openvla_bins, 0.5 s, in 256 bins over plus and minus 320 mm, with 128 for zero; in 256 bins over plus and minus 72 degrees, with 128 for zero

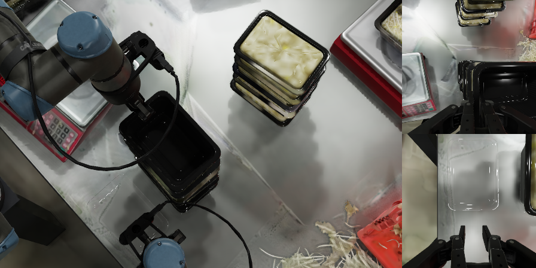R -100 276 1420, -11 12 99, 73 -66 16, 33. L -118 -46 1214, 23 35 91, 65 64 -41, 11. Camera 1519, 0 -25 -97

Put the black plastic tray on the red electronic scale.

128 128 128 128 128 128 96 108 105 122 128 128 127 1
